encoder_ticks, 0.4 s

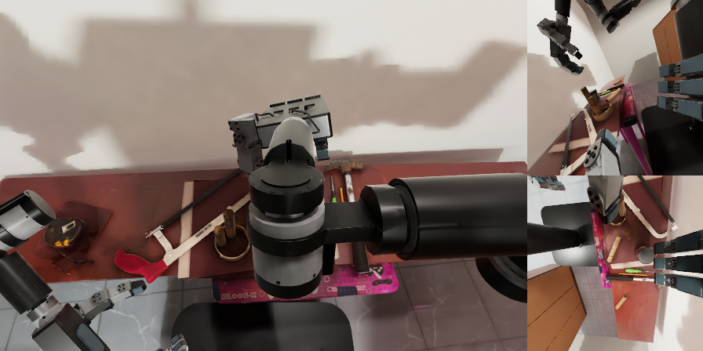R joints 160 -103 -8 57 22 -98 -100, 478 -9 262, -57 -16 -81, -62 73 29, 100, tips -110 -47 142, -149 -160 136, -124 -181 134, -97 -199 127. L joints 2 73 -86 90 -45 58 -93, 275 247 87, 71 -69 -14, -67 -72 17, 109, tips -110 45 143, -155 169 134, -129 188 131, -104 208 123. Torso joints 10. Base. Camera 221 56 734, 49 -5 -87, -1 -100 6
3866,880,1953,2692,2296,934,911,100,-110,-47,142,-149,-160,136,-124,-181,134,-97,-199,127,2066,2880,1074,3074,1539,2711,986,109,-110,45,143,-155,169,134,-129,188,131,-104,208,123,10,0,0,2048

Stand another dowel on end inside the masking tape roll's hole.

3865,880,1953,2691,2295,935,909,99,-109,-47,141,-149,-160,137,-124,-181,134,-97,-198,127,2063,2901,1074,3081,1555,2702,984,109,-110,45,143,-156,169,134,-130,189,131,-104,209,123,10,0,0,2048
